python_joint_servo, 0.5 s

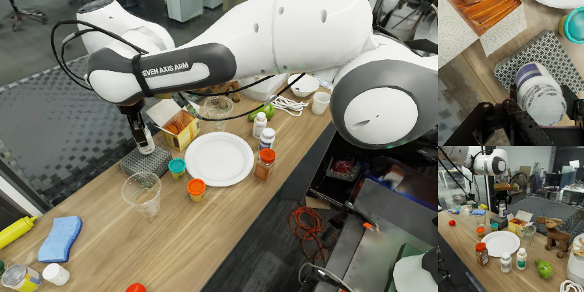R joints 6 58 15 -52 -14 106 -43, 762 175 130, -1 -2 -100, -86 51 0, 46. Camera 285 415 644, 42 -51 -75, -77 -64 0
arm.servo_j([0.099, 1.007, 0.255, -0.908, -0.238, 1.851, -0.743])
arm.gripper.move(0.046)

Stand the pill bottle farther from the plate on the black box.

arm.servo_j([0.090, 1.033, 0.253, -0.914, -0.232, 1.902, -0.761])
arm.gripper.move(0.006)
